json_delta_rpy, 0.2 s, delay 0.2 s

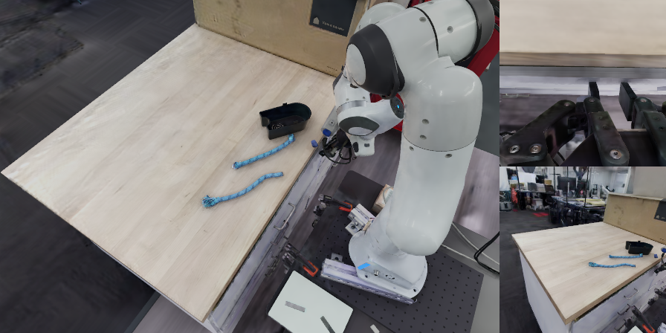R 299 -277 -81, 46 1 -89, 3 -100 0, 27. Camera 132 472 841, 32 -47 -82, -83 -56 0

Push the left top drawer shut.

{"arm": {"position": {"x": 5.7, "y": -0.1, "z": -0.2}}}
